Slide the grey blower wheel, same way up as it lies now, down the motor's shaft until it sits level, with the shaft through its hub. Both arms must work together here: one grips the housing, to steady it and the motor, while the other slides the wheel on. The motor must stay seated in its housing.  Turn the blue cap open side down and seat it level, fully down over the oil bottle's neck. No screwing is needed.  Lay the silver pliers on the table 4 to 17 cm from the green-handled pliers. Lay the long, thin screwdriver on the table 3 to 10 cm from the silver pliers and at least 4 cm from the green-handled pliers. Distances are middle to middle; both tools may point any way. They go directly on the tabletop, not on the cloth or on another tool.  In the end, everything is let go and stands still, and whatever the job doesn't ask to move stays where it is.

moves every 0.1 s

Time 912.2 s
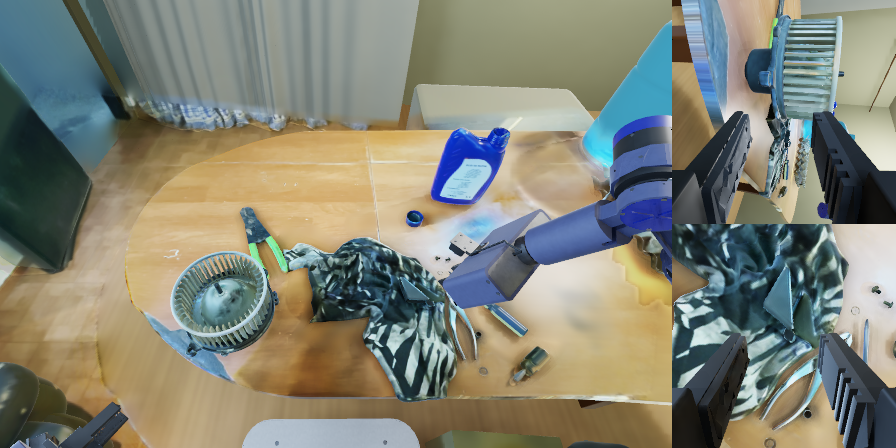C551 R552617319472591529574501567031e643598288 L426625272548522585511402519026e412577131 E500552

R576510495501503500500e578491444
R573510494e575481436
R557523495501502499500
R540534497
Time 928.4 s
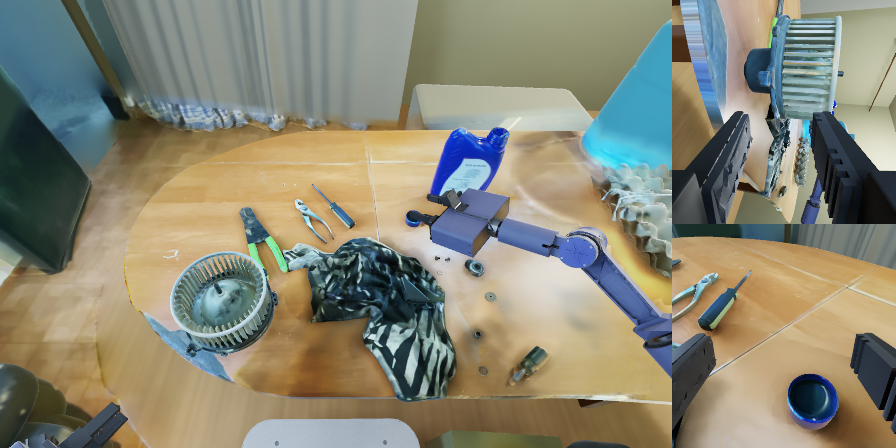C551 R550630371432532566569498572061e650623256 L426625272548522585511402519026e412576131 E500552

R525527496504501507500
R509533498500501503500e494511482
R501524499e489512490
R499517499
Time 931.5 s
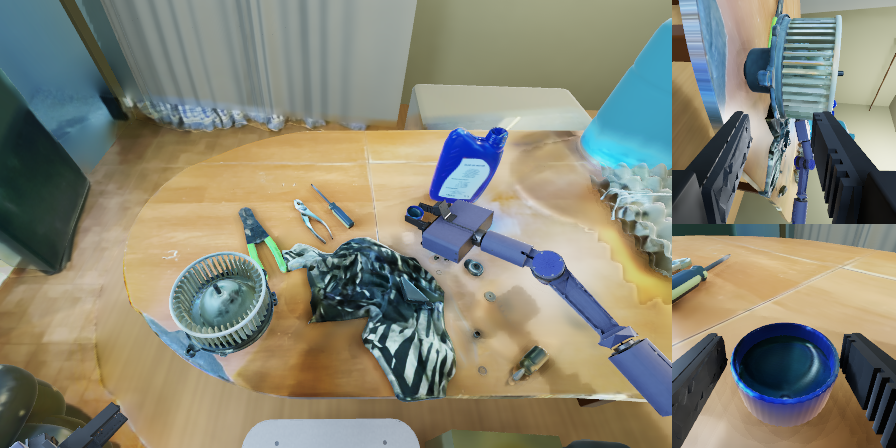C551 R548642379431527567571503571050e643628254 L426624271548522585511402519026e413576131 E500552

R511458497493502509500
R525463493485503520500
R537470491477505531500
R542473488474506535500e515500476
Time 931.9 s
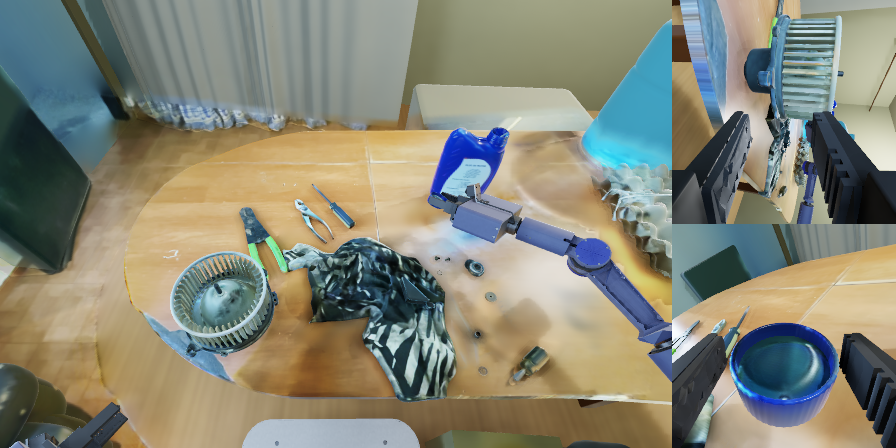C551 R559626376427520565565546560050e652624251 L426625271548522585511402519026e412576131 E500552

R543473488473506536500e514501474
R543474488472506536500
R542474489473506535500
R537476492473505535500
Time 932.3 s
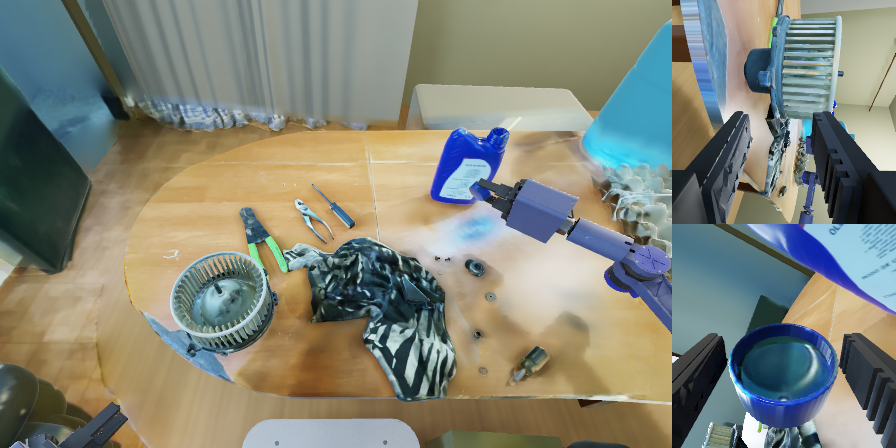C551 R577614371426506566529593523050e658622241 L426625272548522585511402519026e412576131 E500552

R533477496472504535500
R526478503472501536500
R521481508472499536500e500499504
R514482514472497535500e496501512
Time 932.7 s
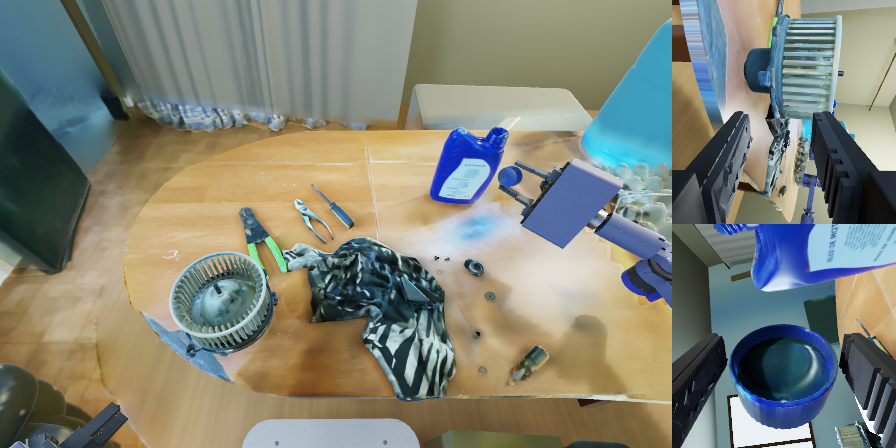C551 R588605373426495567475594479050e661620241 L426625272548522585511402519026e412576131 E500552

R509484518473496535500
R505484521473495536500
R502484523473494536500
R502485522476494533500
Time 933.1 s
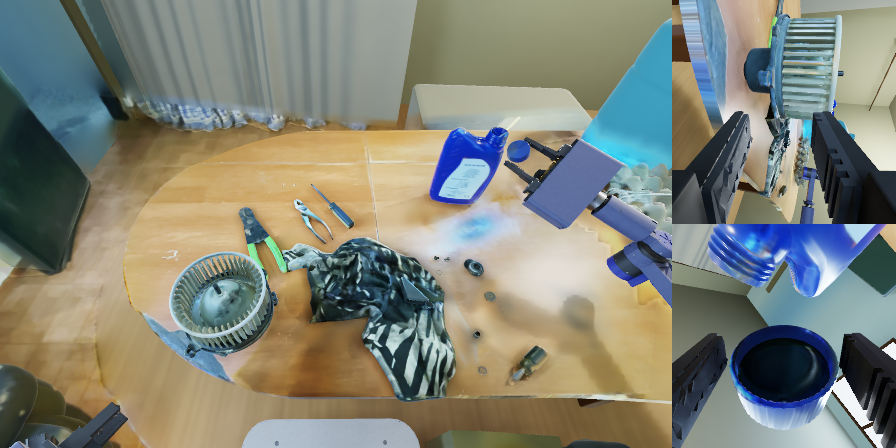C551 R591598383427482566436551443050e658620249 L426625271548522585511402519026e412576131 E500552

R502487520478494531500e478512517
R501489517481495526500e475515513
R501491514485497521500
R501493510489498515500
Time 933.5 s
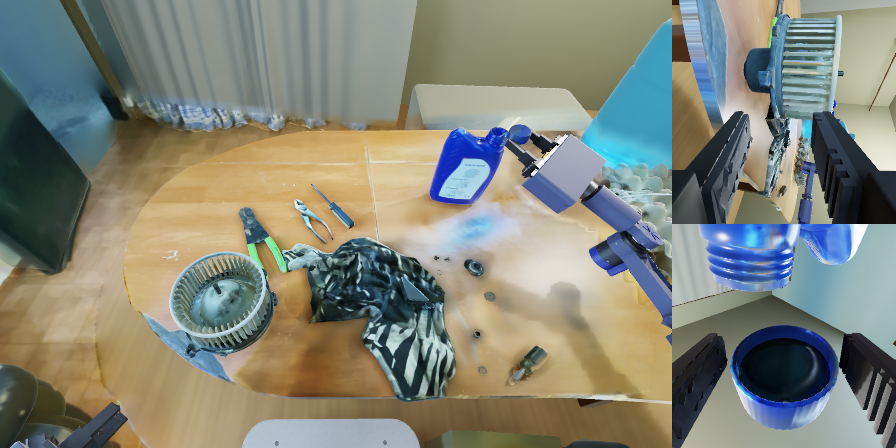C551 R592594389431474567429508430050e651623254 L426625271548522585511402519026e412576131 E500552

R501496507493499510500
R500498503497499504500e488508502
Re489507501
hold
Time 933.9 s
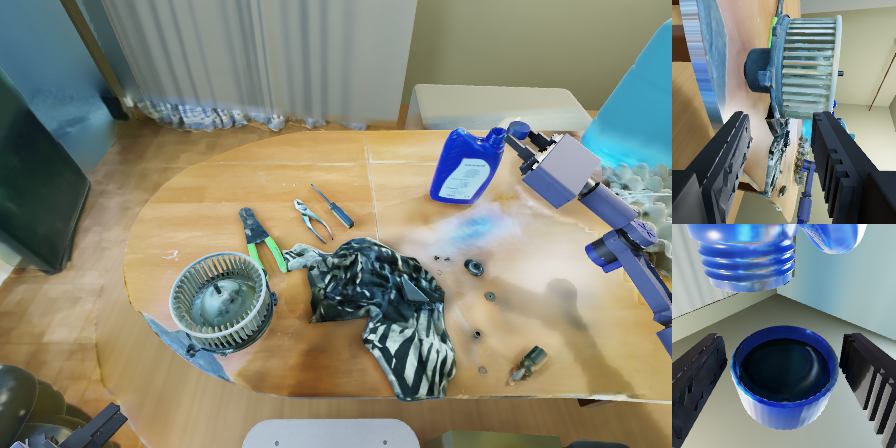C551 R591594390431473567430500428050e648625255 L426625271548522585511402519026e412576131 E500552

hold
hold
hold
hold
R498501508
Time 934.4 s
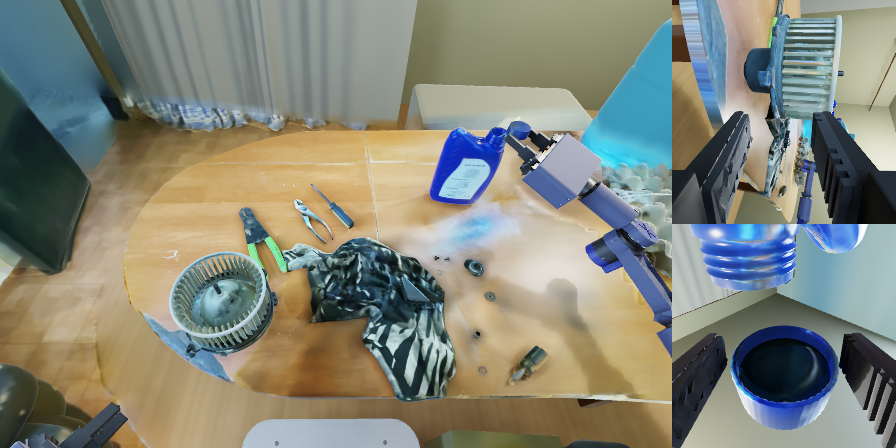C551 R591594391431473567430500429050e648624256 L426625271548522585511402519026e412576131 E500552

R495503515
R493503519
R492504520e479503519
R495505513e481505512
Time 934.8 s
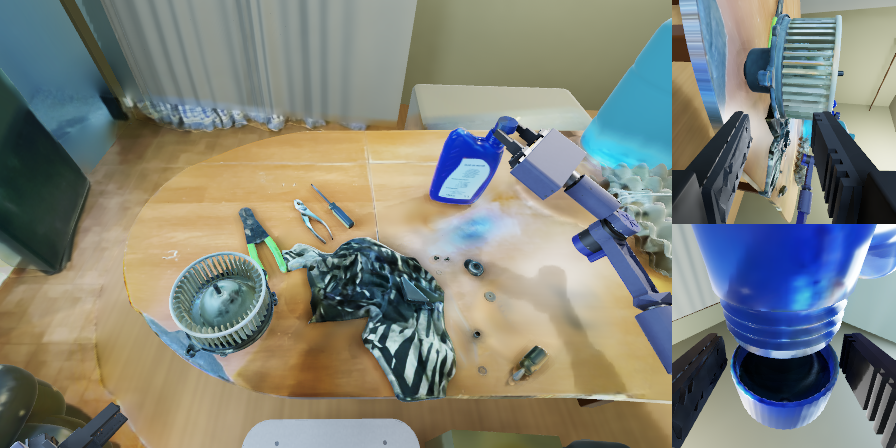C551 R588596398431473567430500428050e642625263 L426625271548522585511402519026e413576131 E500552

R496507507
R499508503
R500508501
R500510500
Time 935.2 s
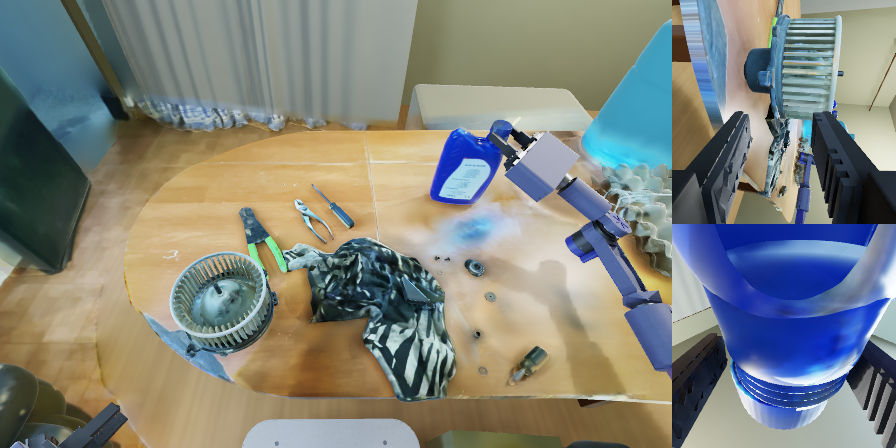C551 R588599400431473567430500429050e639626264 L426625271548522585511402519026e412576131 E500552

R500510500
R500510500
R500509500
R500505500
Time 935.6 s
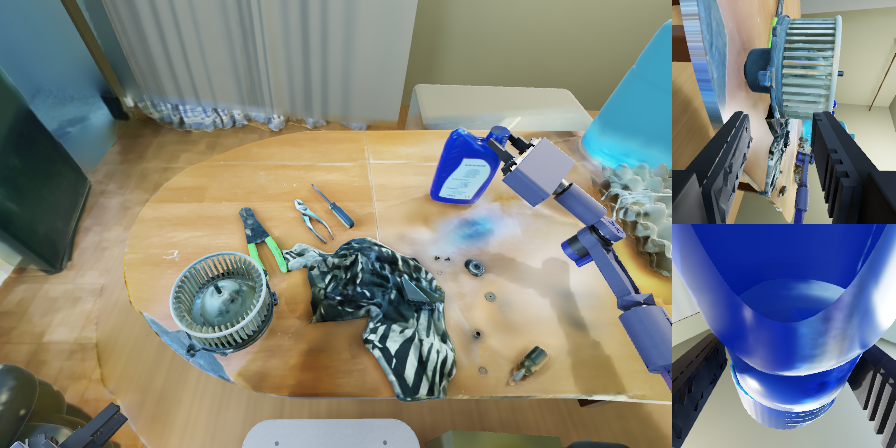C551 R588603400431472567430500428050e638627264 L426624271548522585511402519026e412576131 E500552

hold
hold
hold
R500501500500500500514
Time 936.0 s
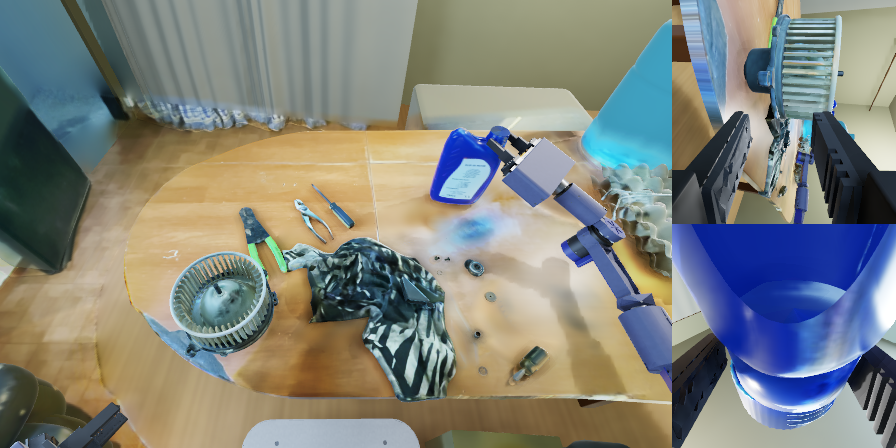C551 R588603400431472567430500428053e637627264 L426624271548522585511402519026e412576131 E500552

R500501500500500500513
R500500500500500500507
hold
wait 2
R504499495
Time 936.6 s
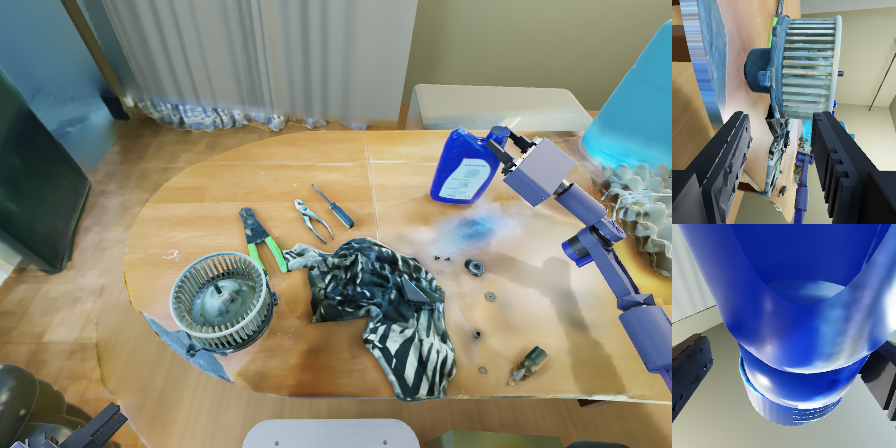C551 R589603399431472567430500429063e638627263 L426624271548522585511402519026e412576131 E500552

R509498491
R513497487
R516497484
R521497479
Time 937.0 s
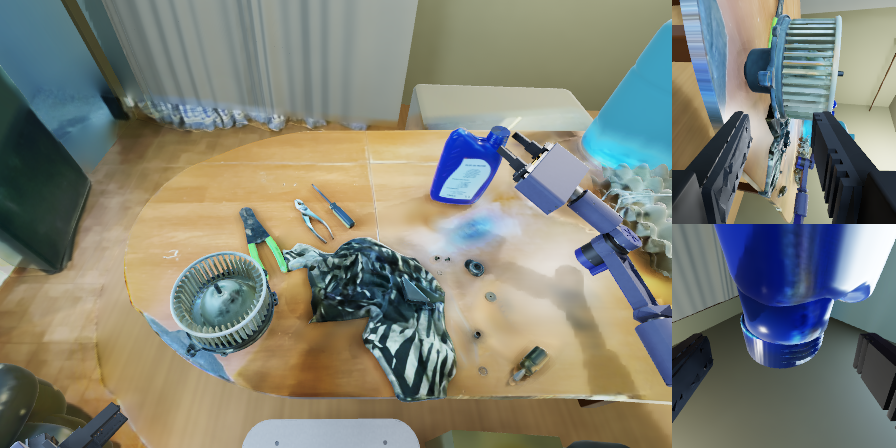C551 R594602393431473567430500428063e642627258 L426625271548522585511402519026e412576131 E500552

R525497475e511505476
R524498477e508506477
R522498480
R515499485
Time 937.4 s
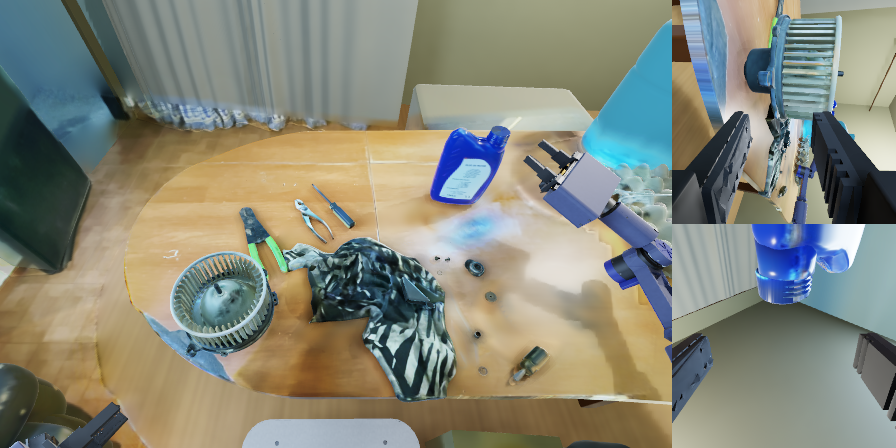C551 R604601384431473567430500429063e647628249 L426625271548522585511402519026e412576131 E500552

R510499489
R505499495
Re495503499
Re495504500
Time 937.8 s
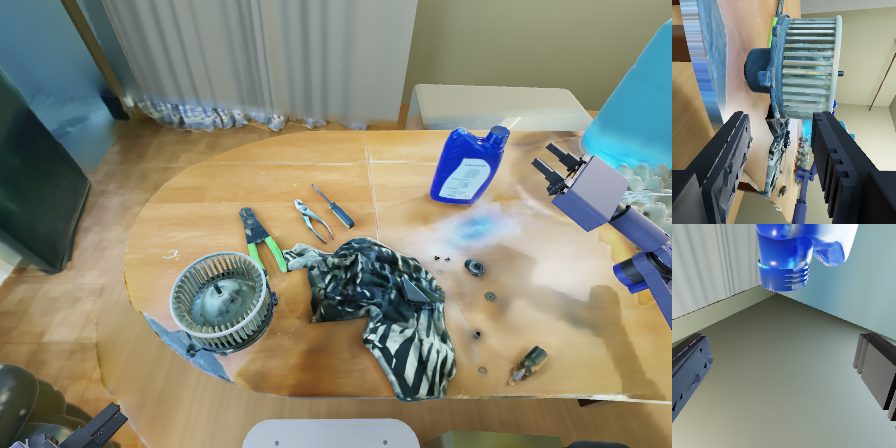C551 R606600382431473567430500428063e647629247 L426625271548522585511402519026e412576131 E500552

hold
hold
hold
hold
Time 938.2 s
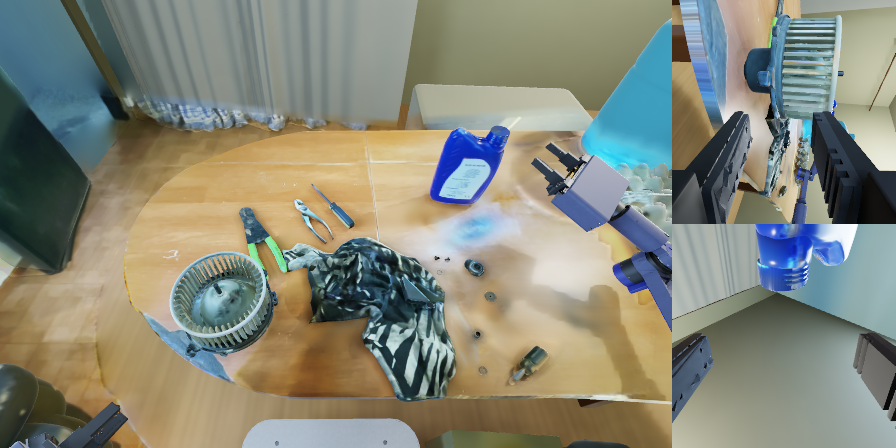C551 R606600382431472567430500429063e647629247 L426625271548522585511402519026e412576131 E500552

hold
hold
hold
hold
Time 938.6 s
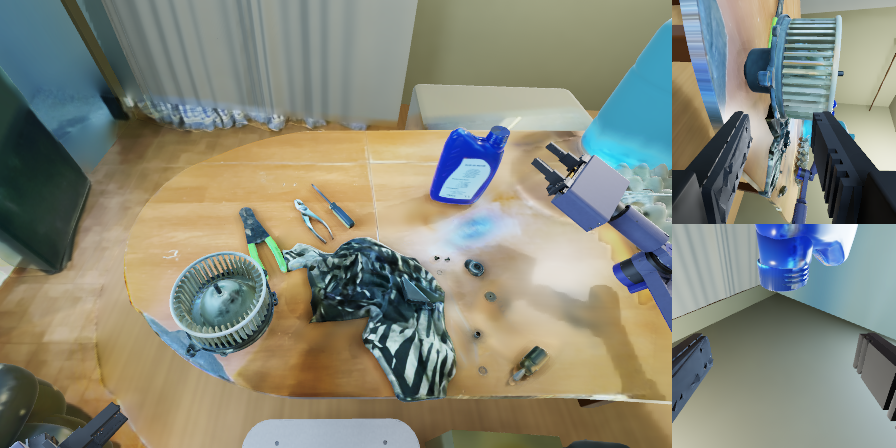C551 R606600382431472567430500429063e647629247 L426625271548522585511402519026e412576131 E500552

hold
hold
hold
hold
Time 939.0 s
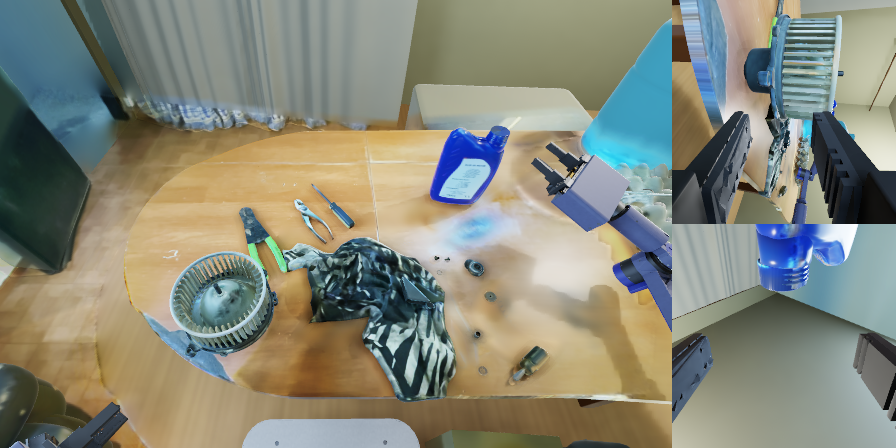C551 R606600382431472567430500429063e647629247 L426625271548522585511402519026e412576131 E500552

done
